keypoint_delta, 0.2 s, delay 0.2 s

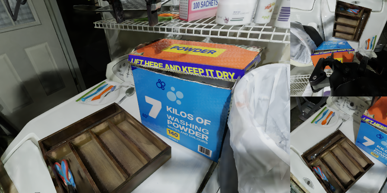R -24 69 366, 7 99 8, -76 0 65, 88. Camera 433, -5 56 82, 100 9 0

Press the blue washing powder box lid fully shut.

R503497501499500499499500499
